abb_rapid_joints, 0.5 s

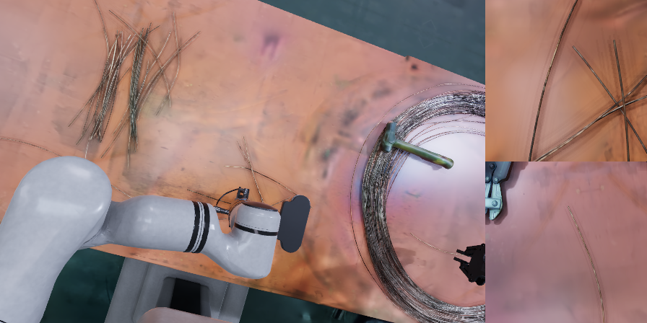R joints 18 65 -104 -48 -109 -74 253, 273 -580 83, 3 -12 -99, -99 9 -5, 13. L joints -74 -117 149 69 117 70 -177, 240 -33 14, 0 -7 -100, -100 -3 0, 13. Camera 295 80 709, 7 -14 -99, 28 -95 15
T_ROB_R: MoveAbsJ [18.3,65.2,-103.5,-47.9,-109.0,-74.3,253.0], vmax, fine, tool0;
T_ROB_R: g_MoveTo 12.6;
T_ROB_L: MoveAbsJ [-74.0,-117.3,148.9,69.3,116.7,70.1,-176.6], vmax, fine, tool0;
T_ROB_L: g_MoveTo 12.6;

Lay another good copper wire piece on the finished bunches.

T_ROB_R: g_MoveTo 13.1;
T_ROB_L: MoveAbsJ [-74.7,-117.3,150.8,68.1,115.4,68.0,-176.6], vmax, fine, tool0;
T_ROB_L: g_MoveTo 10.5;
